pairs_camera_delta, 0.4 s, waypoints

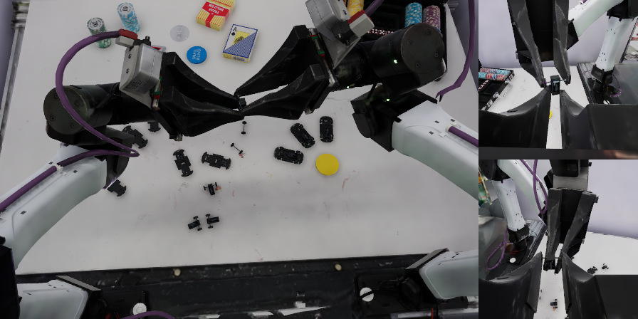R 12 -82 520, -95 20 -24, -28 -90 33, 28. L -7 -72 540, 98 -5 -21, -4 93 -37, 10. Camera 803, 0 -37 -93

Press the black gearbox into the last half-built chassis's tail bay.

R: position x=+0 y=+0 z=-1 rotation rx=-0.1 ry=-0.2 rz=+0.6 grip=-28 | L: position x=+0 y=+0 z=+0 rotation rx=-0.1 ry=+0.0 rz=+0.0 grip=+15
